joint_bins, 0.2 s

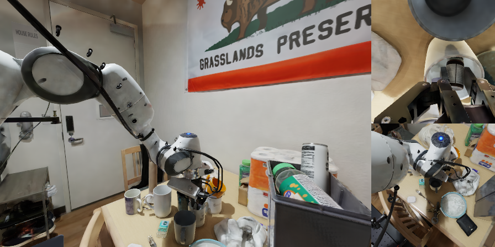R joints -7 36 6 -109 0 154 -18, 678 -6 83, 18 6 -98, -25 97 1, 26. Camera 248 -463 534, 62 77 -12, 78 -63 0

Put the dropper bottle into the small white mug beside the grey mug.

128 128 128 128 128 128 128 1
